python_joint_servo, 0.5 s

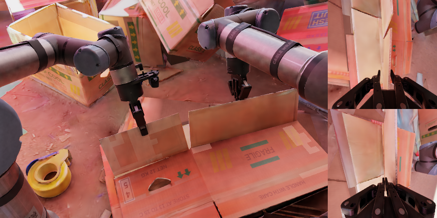R joints -61 -104 -87 -106 95 100, 451 -261 215, -44 -15 -88, -84 -26 47, 5. L joints -105 -90 -108 -89 68 59, 325 58 204, -36 -30 -89, -86 -25 43, 35. Camera -263 -51 867, 72 5 -69, 7 -100 0
right.servo_j([-1.066, -1.823, -1.520, -1.845, 1.663, 1.744])
right.gripper.move(0.005)
left.servo_j([-1.828, -1.571, -1.882, -1.553, 1.187, 1.037])
left.gripper.move(0.035)

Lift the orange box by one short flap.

right.gripper.move(0.000)
left.servo_j([-1.825, -1.586, -1.895, -1.542, 1.177, 1.045])
